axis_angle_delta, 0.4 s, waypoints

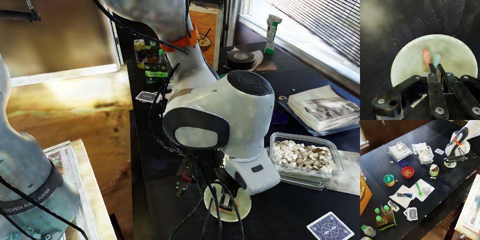R 386 -223 44, 0 0 -100, 80 60 0, 7. Camera 148 -411 553, 39 66 -64, 85 -53 -3

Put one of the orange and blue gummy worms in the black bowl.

position: -0.3 0.2 0.0; rotation: 0.70 0.70 -0.13 0.2; gripper: 0.0
